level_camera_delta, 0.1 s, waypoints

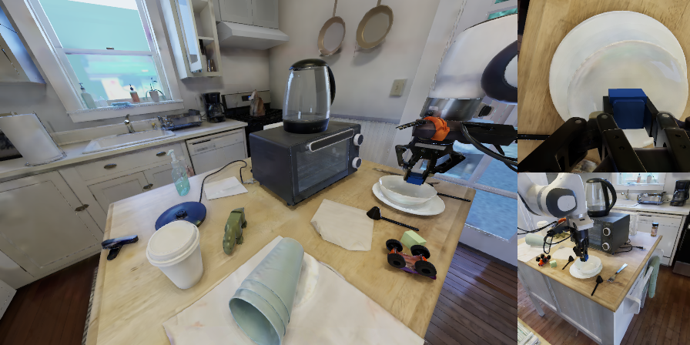R 440 267 414, 0 100 3, -82 -2 57, 32. Camera 351, -3 47 88, 100 7 0

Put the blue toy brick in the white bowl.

R498555514495502500468
